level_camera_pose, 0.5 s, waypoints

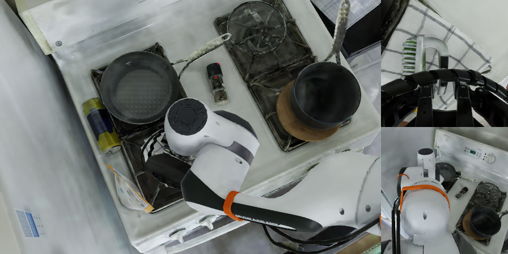R -7 1024 205, 0 100 0, 91 0 -42, 30. Camera 1108, 0 96 26, 100 0 0
R498756301500600500591500458030

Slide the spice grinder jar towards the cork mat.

R504739313500600492596498473041
